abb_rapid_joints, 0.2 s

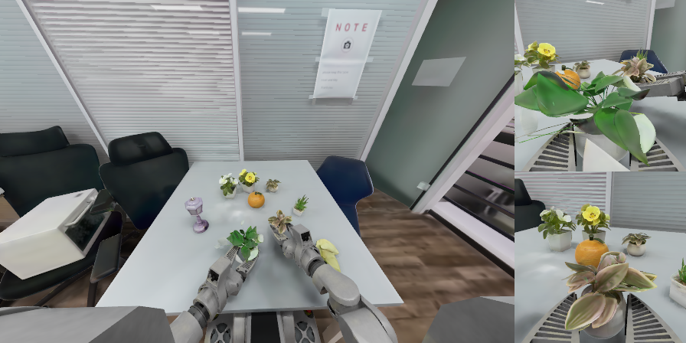R joints -111 -5 -9 -127 -5 -16 9, 320 -81 64, 89 31 -34, 33 -94 0, 63. L joints 123 13 7 -122 2 -7 -15, 219 54 62, 84 -48 -26, -49 -87 1, 71. Base. Camera -117 25 632, 85 -1 -53, -2 -100 0
T_ROB_R: MoveAbsJ [-110.5,-5.3,-9.3,-127.2,-5.4,-16.0,9.1], vmax, fine, tool0;
T_ROB_R: g_MoveTo 62.5;
T_ROB_L: MoveAbsJ [123.0,13.0,7.1,-122.3,1.6,-7.5,-14.7], vmax, fine, tool0;
T_ROB_L: g_MoveTo 71.1;
Set_base [0.0,0.0,0.0];

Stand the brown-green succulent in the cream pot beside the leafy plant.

T_ROB_R: MoveAbsJ [-114.4,-5.7,-7.2,-128.6,-4.3,-13.6,9.0], vmax, fine, tool0;
T_ROB_R: g_MoveTo 51.7;
T_ROB_L: MoveAbsJ [119.3,13.4,9.1,-122.4,2.4,-3.5,-16.4], vmax, fine, tool0;
T_ROB_L: g_MoveTo 61.1;
Set_base [-0.1,0.1,0.0];
